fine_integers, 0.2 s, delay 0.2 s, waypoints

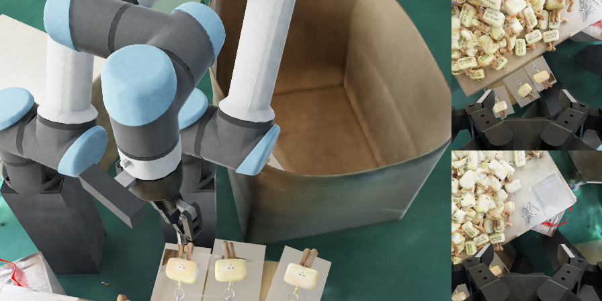R 328 -183 433, 2 -1 -100, -67 -74 -1, 85. L 325 180 441, 0 -2 -100, -65 -76 1, 85. Camera 687 272 1064, -62 0 -78, 1 100 0
32794,-18335,43285,29313,-11284,257,8500,32492,17957,44071,29335,-10856,140,8493

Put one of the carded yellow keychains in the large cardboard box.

32794,-18335,43285,29313,-11284,257,8500,33666,16957,41003,29335,-10856,140,8493
